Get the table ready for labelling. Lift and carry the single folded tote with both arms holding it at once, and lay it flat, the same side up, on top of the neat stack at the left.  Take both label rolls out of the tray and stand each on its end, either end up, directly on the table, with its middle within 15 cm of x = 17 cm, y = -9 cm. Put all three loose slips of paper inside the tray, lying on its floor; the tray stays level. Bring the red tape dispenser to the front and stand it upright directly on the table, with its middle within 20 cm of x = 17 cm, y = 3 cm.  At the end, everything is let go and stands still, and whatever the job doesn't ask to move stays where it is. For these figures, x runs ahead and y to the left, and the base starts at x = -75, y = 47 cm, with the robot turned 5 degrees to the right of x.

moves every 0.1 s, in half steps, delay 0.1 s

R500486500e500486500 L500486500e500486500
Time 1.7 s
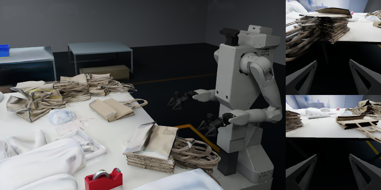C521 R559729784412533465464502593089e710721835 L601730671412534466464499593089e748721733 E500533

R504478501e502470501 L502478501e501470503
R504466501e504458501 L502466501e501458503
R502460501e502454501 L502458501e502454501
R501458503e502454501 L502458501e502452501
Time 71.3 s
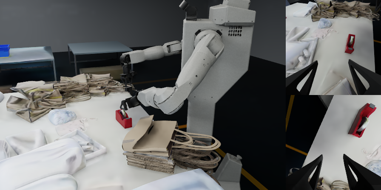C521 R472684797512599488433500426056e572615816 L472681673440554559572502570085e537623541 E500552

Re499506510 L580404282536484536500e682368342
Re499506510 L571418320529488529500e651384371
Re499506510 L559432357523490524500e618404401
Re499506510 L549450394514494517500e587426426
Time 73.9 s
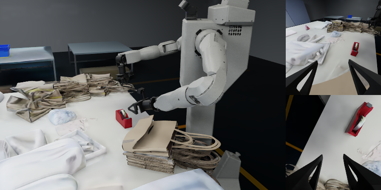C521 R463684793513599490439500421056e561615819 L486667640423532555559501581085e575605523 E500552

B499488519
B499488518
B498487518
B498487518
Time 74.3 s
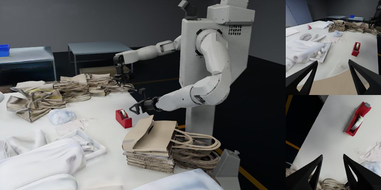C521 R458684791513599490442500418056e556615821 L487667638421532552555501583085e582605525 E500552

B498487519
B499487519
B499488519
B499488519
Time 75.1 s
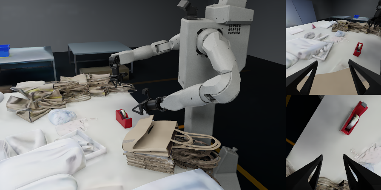C521 R450684786514599491449500414056e545615823 L491667636417532546549501587085e594605530 E500552

B499487519
B498488519
B498488519
B498488518
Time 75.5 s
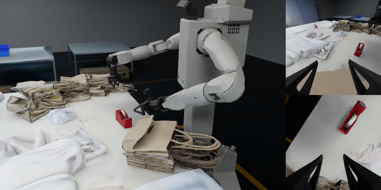C521 R446684783514599492452500412056e540615824 L493667635415532543545501589085e600605533 E500552

B499488518
B499487518
B499487519
B499487519
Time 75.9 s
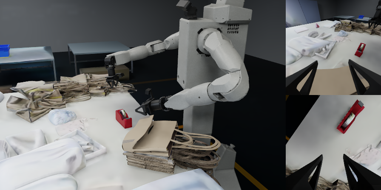C521 R443684780514599492455500411056e535615825 L494667634414532540542501591085e605605536 E500552

B498488519
B498488519
B498488518
B499488518
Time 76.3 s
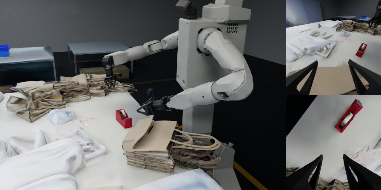C521 R440684777515599493458500409056e529615825 L497667633413532536539501592085e610605540 E500552

B499488518
B499488519
B499488519
B498487519
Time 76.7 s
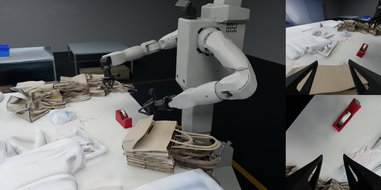C521 R435684774515599494462500407056e523615825 L499667632411532533535501594085e616605544 E500552

B498487519
B498487518
B498488518
B499488518
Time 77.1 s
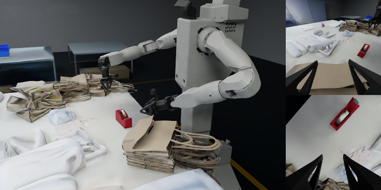C521 R432684771515599494466500406056e518615825 L501667631410532529531501595085e622605548 E500552

B499488518
B499488519
B499488519
B498488519
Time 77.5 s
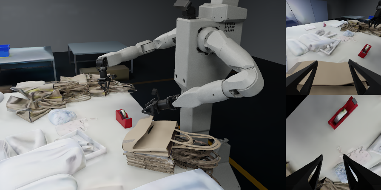C521 R429684767515599495470500405056e512615825 L503667630409532526527501596085e627605551 E500552

B498488519
B498488519
B498488518
B499488518
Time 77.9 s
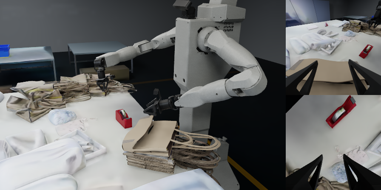C521 R426684763516599495473500404056e507615825 L505667630408532522524501597085e632605556 E500552

B499488518
B499488519
B498488519
B498488519
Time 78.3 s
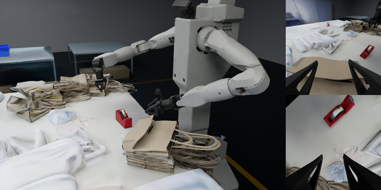C521 R423684760516599496477500403056e501615824 L507667629407532519520501598085e637605560 E500552

B498488519
B498487518
B499487518
B499488519
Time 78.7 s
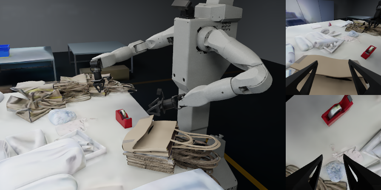C521 R420684756516599497481500402056e496615823 L509667629406532515516501599085e642605565 E500552

B499488519
B499488519
B499488519
B499488518
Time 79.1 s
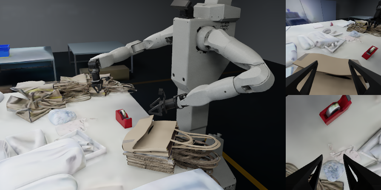C521 R417684752516599497484500401056e491615822 L511667628406532512513501599085e646605569 E500552

B499488518
B499488518
B499488518
B499488519
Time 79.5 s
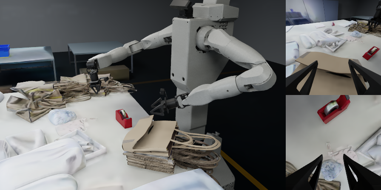C521 R415684748516599498489500401056e485615821 L513667628406532508509501600085e651605575 E500552

B500488519
B500488519
B500487519
B500487518
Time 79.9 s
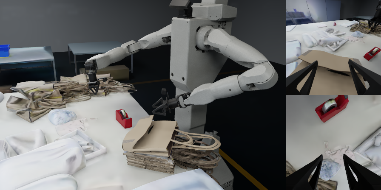C521 R412684744516599498493500400056e480615820 L516667628405532504505501600085e655605580 E500552

B500487518
B500488518
B500488519
B501488519
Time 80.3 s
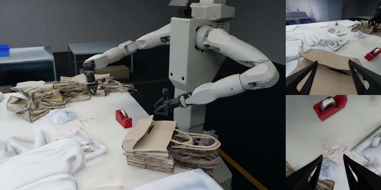C521 R410684740516599499496500400056e476615818 L518667628405532501501501600085e658605584 E500552

B501488519
B501487519
B500487518
B500487518
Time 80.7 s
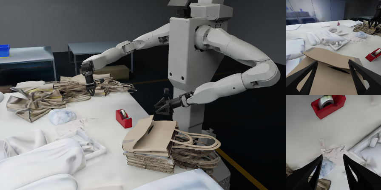C521 R408684735516599500500500400056e470615816 L520667628405532497497501600085e662605590 E500552

B500488518
B500488519
B500488519
B500488519
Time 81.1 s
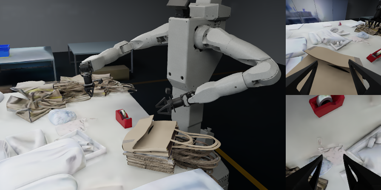C521 R406684731516599500504500400056e465615814 L522667628405532493493501600085e666605596 E500552

B500487519
B500487519
B500487518
B500487518
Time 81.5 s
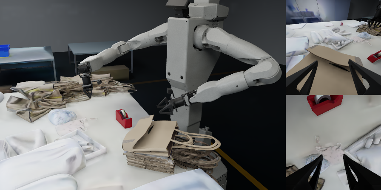C521 R404684726516599501508500400056e460615812 L524667628406532489489501599085e669605602 E500552

B501488518
B501488519
B501488519
B500488519
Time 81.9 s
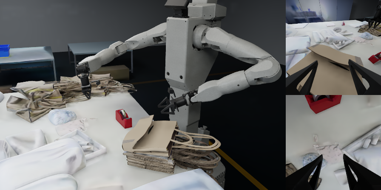C521 R403684722516599502512500401056e455615809 L526667628406532486485501599085e672605607 E500552

B500487519
B500487518
B500487518
B500487518
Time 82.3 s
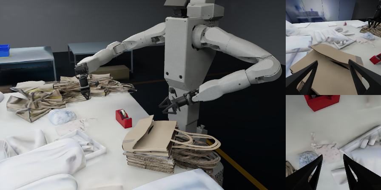C521 R401684717516599502516500401056e450615807 L528667628407532482482501598085e675605613 E500552

B500488519
B500488519
B500488519
B500488518
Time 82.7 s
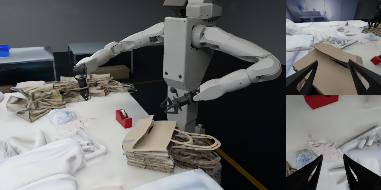C521 R400684712516599503519500402056e445615804 L531667629408532478478501597085e677605619 E500552

B500487518
B500487518
B500487519
B500487519
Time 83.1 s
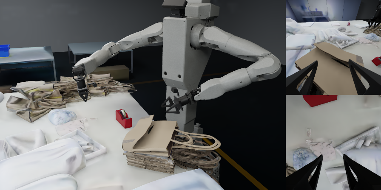C521 R399684708516599503523500403056e441615801 L532667629409532475474501597085e680605625 E500552

B500491513
B500494507
hold
hold
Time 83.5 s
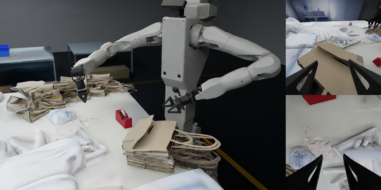C521 R398684704516599504526500403056e437615798 L534667629409532472471501596085e681605629 E500552

hold
hold
R500510487500504503500
R503518475499506506500
R508540440499512511500
